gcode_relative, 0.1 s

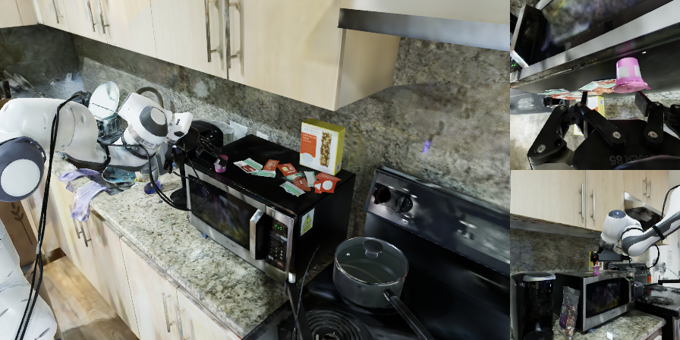R 652 -170 351, 51 -59 -63, 76 65 0, 77. Camera -332 -715 925, 80 35 -48, 40 -92 0

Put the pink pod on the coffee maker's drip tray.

G91 G1 X2.5 Y3.2 Z-5.3 A0.3 B0.2 C0.1 S76.2
